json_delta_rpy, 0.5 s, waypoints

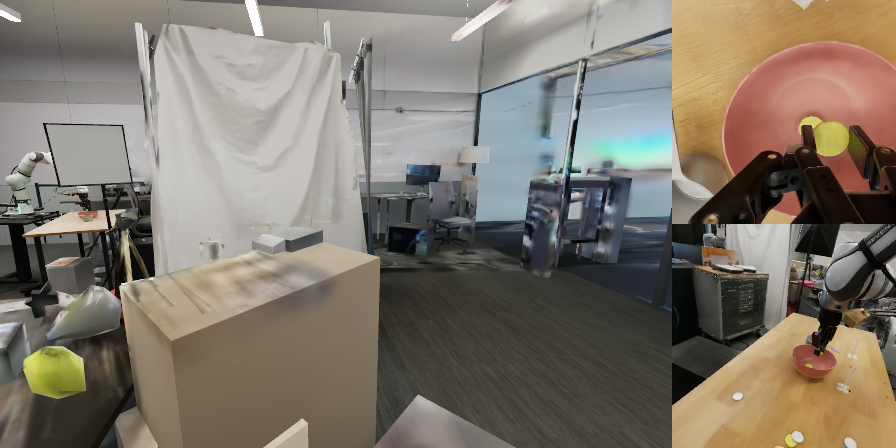R 640 -77 97, 1 0 -100, 0 100 0, 27. Camera 2899 -3476 615, 7 98 -20, 100 -7 0

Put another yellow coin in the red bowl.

{"arm": {"position": {"x": 12.7, "y": -1.8, "z": -65.4}, "rotation": {"roll": 0.0, "pitch": 0.6, "yaw": 0.7}, "grip": 0.49}}
